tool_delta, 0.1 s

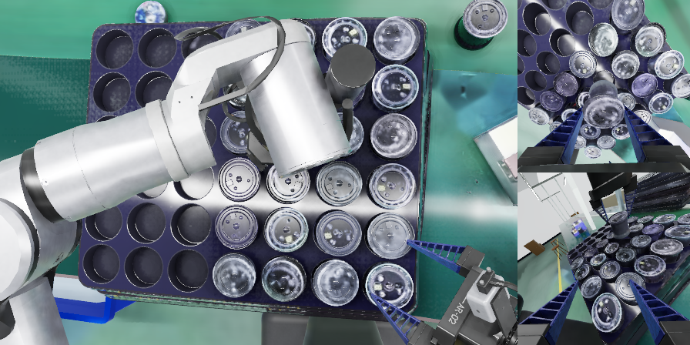R 83 689 -91, -83 32 46, 56 39 73, 96. L -59 670 104, -11 99 8, 74 2 68, 70. Camera 901, -16 98 7, 99 16 0

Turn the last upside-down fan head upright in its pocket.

R500500500500500500499 L504499506499503501484
